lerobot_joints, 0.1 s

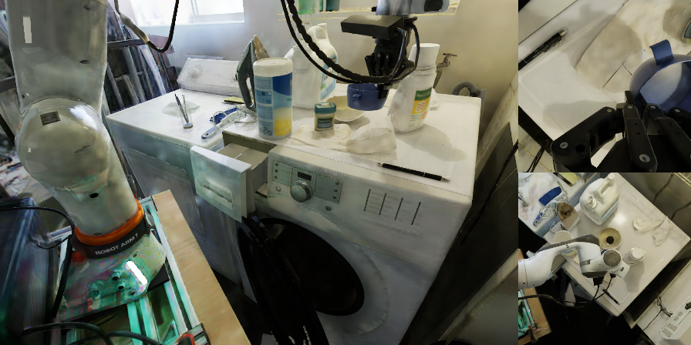R joints 5 20 -16 -90 7 112 -3, 664 -88 136, 1 0 -100, 16 99 1, 3. Camera 89 -482 354, 38 73 -57, 86 -51 -8
{"j1.pos": 5.2, "j2.pos": 20.5, "j3.pos": -15.6, "j4.pos": -89.9, "j5.pos": 7.0, "j6.pos": 111.8, "j7.pos": -3.0, "grip.pos": 4}

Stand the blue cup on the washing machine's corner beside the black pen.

{"j1.pos": 1.4, "j2.pos": 19.5, "j3.pos": -16.9, "j4.pos": -93.5, "j5.pos": 7.9, "j6.pos": 115.7, "j7.pos": -8.2, "grip.pos": 0}
